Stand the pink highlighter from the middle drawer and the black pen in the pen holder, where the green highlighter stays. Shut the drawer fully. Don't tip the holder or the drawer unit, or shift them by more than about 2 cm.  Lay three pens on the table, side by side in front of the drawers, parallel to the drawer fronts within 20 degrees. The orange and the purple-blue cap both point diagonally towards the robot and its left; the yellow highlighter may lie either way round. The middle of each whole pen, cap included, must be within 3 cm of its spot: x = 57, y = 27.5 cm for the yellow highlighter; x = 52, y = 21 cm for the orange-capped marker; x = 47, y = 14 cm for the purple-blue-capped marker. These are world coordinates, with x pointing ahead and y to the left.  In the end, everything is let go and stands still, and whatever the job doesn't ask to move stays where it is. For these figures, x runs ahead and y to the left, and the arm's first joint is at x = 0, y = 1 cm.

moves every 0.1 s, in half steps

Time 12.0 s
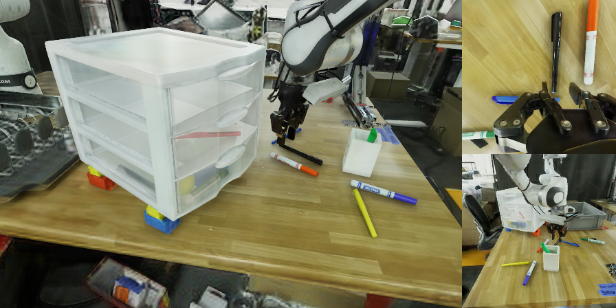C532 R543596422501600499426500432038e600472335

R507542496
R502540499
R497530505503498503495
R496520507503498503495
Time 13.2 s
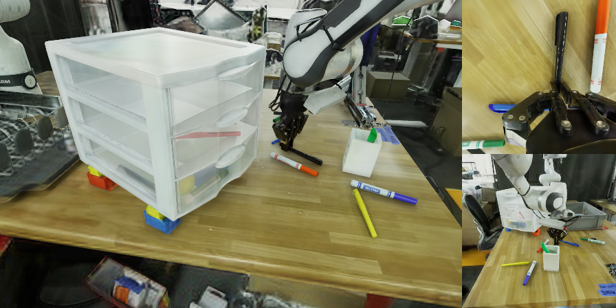C532 R544601422501600500427500432010e600473336

R498490501500500500490
R498476501500500500490
R501434496501500502490
R504394493
R520350476501498504490
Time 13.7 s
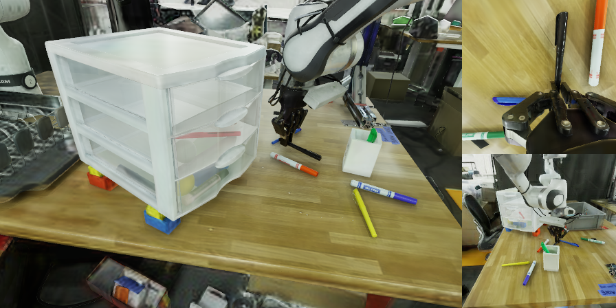C532 R543596424500600502427501432010e601470335

R539322452502496506490
R569314417502492508490
R591318393503490512490
R608328372504488515490
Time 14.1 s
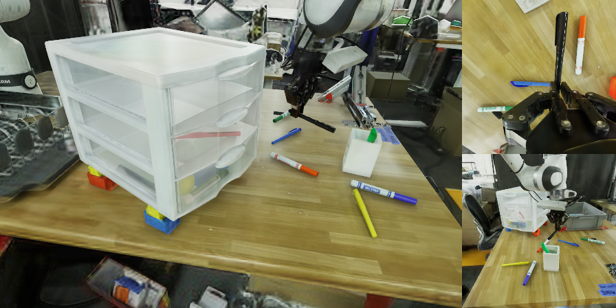C532 R548572421495600507428501430010e608452326

R619338358507488517490
R622346353509486516490
R622350353511484518490
R611364365512480522490
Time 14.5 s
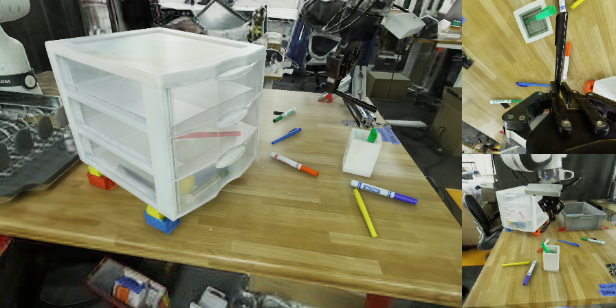C532 R562551407485598510432497426010e621432307

R602378377513476525490
R585402399511468534490
R571422417511462541490
R552446438509452549490
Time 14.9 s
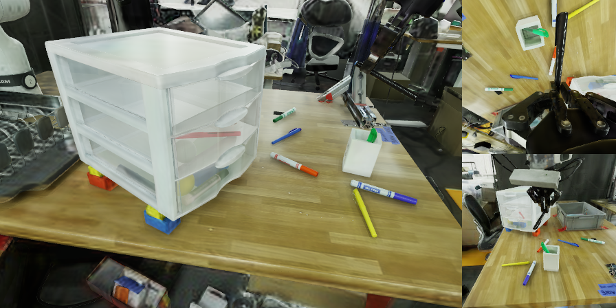C532 R572538397468594512443491419010e627423289

R536464455507444556490
R518478474507436564490
R506488490507434571490
R492494508511436578490
